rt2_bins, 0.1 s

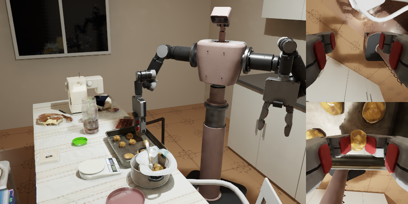R 319 -418 36, -1 1 -100, -54 -84 0, 20. L 338 417 290, -1 -1 -100, -3 -100 1, 106. Base. Camera 1686 564 885, -79 -51 -34, -54 84 0

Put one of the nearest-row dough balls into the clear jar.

0 129 125 136 127 127 127 208 128 128 128 128 128 128 0 128 128 128
